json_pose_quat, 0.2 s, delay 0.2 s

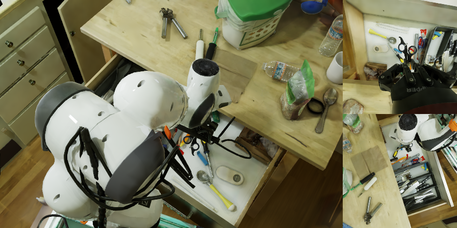R 352 -121 8, -2 1 -100, 16 99 0, 21. Camera -185 -219 1032, 48 17 -86, 33 -94 0
{"arm": {"position": [0.352, -0.121, 0.008], "rotation": [0.008, -0.082, -0.997, -0.003], "gripper": 0.021}}

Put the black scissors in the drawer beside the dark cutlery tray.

{"arm": {"position": [0.328, -0.110, -0.105], "rotation": [0.001, -0.116, -0.993, 0.001], "gripper": 0.000}}
